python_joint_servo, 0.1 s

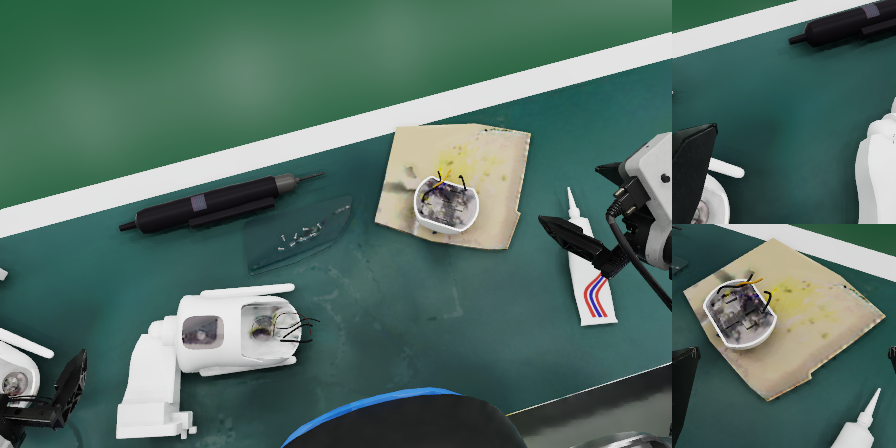R joints 0 -48 -51 -38 25 79 61, 230 -268 172, 72 33 -61, 39 -92 -4, 82. L joints -2 49 51 -40 -1 82 -76, 227 277 160, 74 -29 -60, -35 -93 2, 82. Camera 109 18 691, 29 -9 -95, -28 -96 0
right.servo_j([-0.004, -0.832, -0.894, -0.667, 0.430, 1.386, 1.061])
right.gripper.move(0.082)
left.servo_j([-0.040, 0.863, 0.897, -0.700, -0.010, 1.425, -1.328])
left.gripper.move(0.082)

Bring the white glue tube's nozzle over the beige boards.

right.servo_j([0.001, -0.818, -0.890, -0.674, 0.422, 1.394, 1.043])
right.gripper.move(0.056)
